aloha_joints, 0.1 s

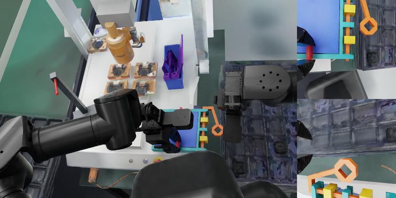R joints -95 -65 108 -130 29 4 80, 391 -233 79, 26 -15 -95, 42 91 -3, 25. L joints -94 31 -99 -121 45 55 -43, 330 -23 69, -14 -30 -94, -92 39 2, 25. Camera -1 -9 967, 50 3 -86, -25 -95 -18
[-1.642, 0.541, -1.730, -2.106, 0.779, 0.963, -0.751, 0.26, -1.657, -1.139, 1.880, -2.273, 0.501, 0.069, 1.392, 0.27]

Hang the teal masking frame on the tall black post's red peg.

[-1.645, 0.671, -1.665, -2.157, 0.820, 0.875, -0.759, 0.00, -1.657, -1.139, 1.880, -2.273, 0.501, 0.069, 1.392, 0.28]
